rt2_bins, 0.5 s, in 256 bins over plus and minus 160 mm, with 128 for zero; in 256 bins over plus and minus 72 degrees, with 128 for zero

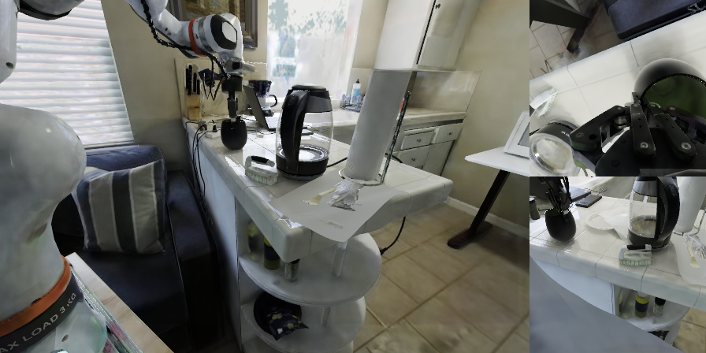R 617 167 419, -16 -14 -98, 75 63 -21, 6. Camera 26 -379 579, 75 51 -42, 57 -82 2

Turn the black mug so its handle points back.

0 138 121 139 128 128 166 255
